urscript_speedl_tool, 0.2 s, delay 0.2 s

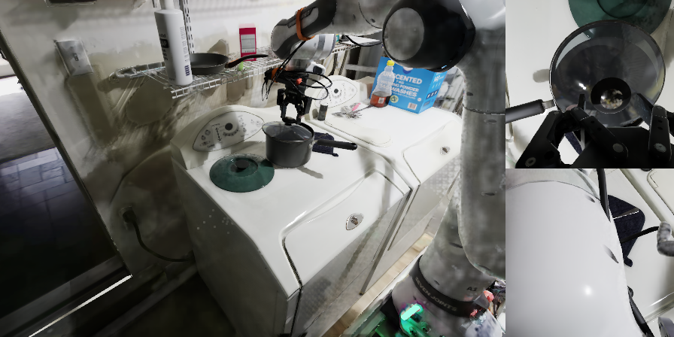R 137 404 858, -7 99 -8, -65 1 76, 72. Camera 570, -1 59 81, 100 1 0

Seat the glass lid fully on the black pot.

speedl(in_tool([0.000, 0.000, 0.000, -0.04, 0.00, 0.00]), a=5)
rq_move(64)
